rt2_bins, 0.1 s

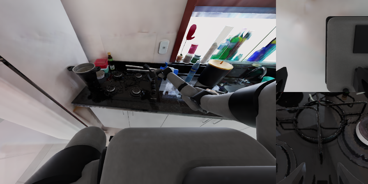R 669 -1 88, 33 73 -60, 91 -41 0, 39. L 164 265 -324, 18 1 -98, 0 -100 -1, 89. Base. Camera 60 61 527, 70 -2 -72, -1 -100 2

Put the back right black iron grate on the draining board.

0 128 131 127 129 128 130 139 128 128 128 128 128 128 3 128 128 128
